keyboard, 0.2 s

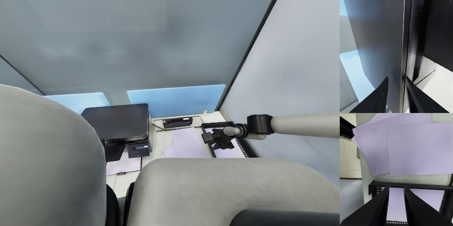R 231 489 224, -24 97 -4, -15 0 99, 26. L -382 431 228, -10 68 73, 9 73 -67, 31. Base. Camera 692, 0 72 69, 100 0 0

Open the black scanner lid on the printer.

L> f1 w3 x1
